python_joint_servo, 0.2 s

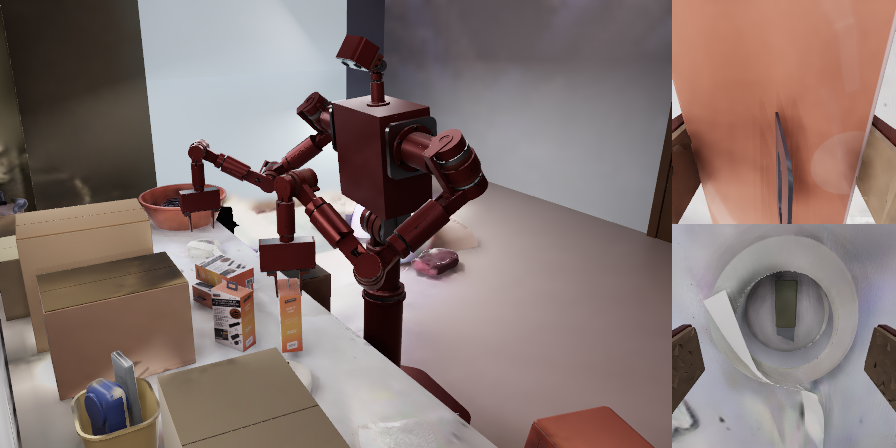R joints 139 -57 -76 -67 14 117 63, 445 -597 99, 0 0 -100, -100 -1 0, 74. L joints 29 93 -41 -91 -47 125 41, 415 208 183, -1 0 -100, -95 31 1, 52. Base. Head 0 60. Camera 930 1545 889, -41 -84 -34, -90 44 0
right.servo_j([2.418, -1.003, -1.325, -1.172, 0.249, 2.039, 1.101])
right.gripper.move(0.074)
left.servo_j([0.512, 1.615, -0.713, -1.594, -0.828, 2.181, 0.720])
left.gripper.move(0.052)
base.move(0.000, 0.000, 0.000)
head.move(0.000, 1.047)

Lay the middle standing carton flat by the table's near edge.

left.servo_j([0.522, 1.619, -0.755, -1.595, -0.845, 2.193, 0.670])
left.gripper.move(0.042)
head.move(0.000, 1.044)
